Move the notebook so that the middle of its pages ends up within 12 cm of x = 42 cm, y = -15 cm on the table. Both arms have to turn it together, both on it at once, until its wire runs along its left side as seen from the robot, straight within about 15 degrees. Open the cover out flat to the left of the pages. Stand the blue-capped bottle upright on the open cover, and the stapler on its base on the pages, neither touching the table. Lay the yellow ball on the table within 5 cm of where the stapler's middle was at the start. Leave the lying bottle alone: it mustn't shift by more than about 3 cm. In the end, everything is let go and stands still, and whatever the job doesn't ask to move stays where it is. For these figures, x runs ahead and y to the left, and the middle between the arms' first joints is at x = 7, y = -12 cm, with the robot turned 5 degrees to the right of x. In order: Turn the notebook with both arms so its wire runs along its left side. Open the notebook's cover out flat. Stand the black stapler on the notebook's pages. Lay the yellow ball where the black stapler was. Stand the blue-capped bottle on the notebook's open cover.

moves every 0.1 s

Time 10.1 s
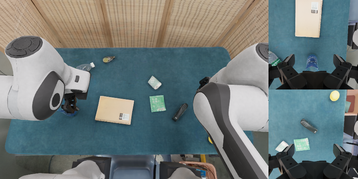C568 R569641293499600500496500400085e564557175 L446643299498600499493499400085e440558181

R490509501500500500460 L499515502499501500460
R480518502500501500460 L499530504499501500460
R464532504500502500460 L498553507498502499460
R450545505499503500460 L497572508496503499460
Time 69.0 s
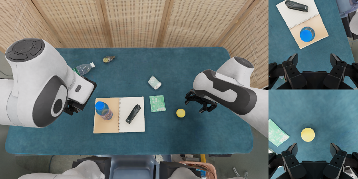C568 R580686301480595478585505447072e573550224 L451640295500600500460500409072e439560176

R501501501 L501501498
R501501501 L502501498
R502501501 L502501499
R502501501 L502501500
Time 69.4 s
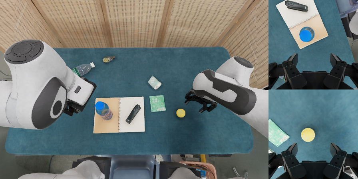C568 R580686301481596478585505447072e573550224 L451640294500600500459500409072e439561176

hold
hold
hold
hold
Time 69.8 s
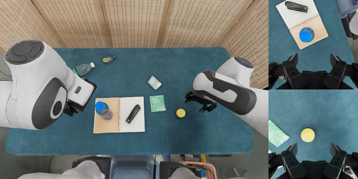C568 R580686301481596478584505447072e573550224 L451640294500600500459500409072e438561175

hold
hold
hold
hold
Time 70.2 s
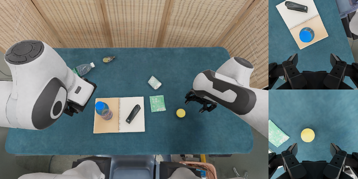C568 R580686301481596478584505447072e573550225 L451640294500600500459500409072e438561175

hold
hold
hold
hold
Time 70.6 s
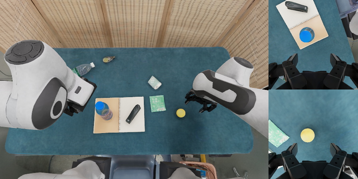C568 R580686301481596478584505447072e573550225 L451640294500600500459500409072e438561175

hold
hold
hold
hold
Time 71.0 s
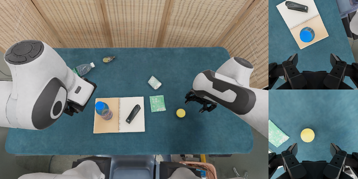C568 R580686301481596478584505447072e573550225 L451640294500600500459500409072e438561175

done
